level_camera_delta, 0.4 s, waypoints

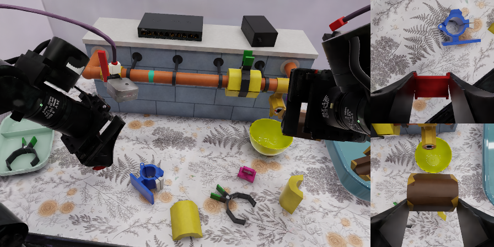R 229 303 326, 7 59 80, 100 2 -10, 71. L -149 396 325, 45 82 36, 65 -1 -76, 48. Camera 519, 3 69 72, 100 -4 0

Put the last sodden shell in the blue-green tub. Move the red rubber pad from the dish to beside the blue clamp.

R649512517498486498460 L618501512498561507458
